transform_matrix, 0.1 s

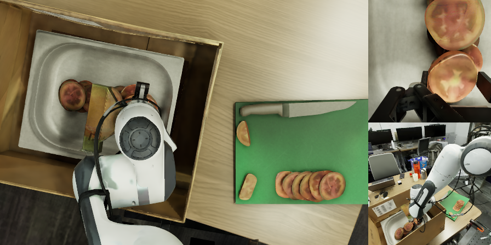R 528 242 65, 3 17 -98, 100 -2 2, 64. Camera 670 83 1256, -13 4 -99, 15 -99 -6
matrix: 0.021 0.999 0.027 0.528 0.985 -0.025 0.171 0.242 0.171 0.023 -0.985 0.065; gripper: 0.064

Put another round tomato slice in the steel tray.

matrix: 0.021 0.999 0.026 0.528 0.985 -0.025 0.170 0.242 0.171 0.022 -0.985 0.064
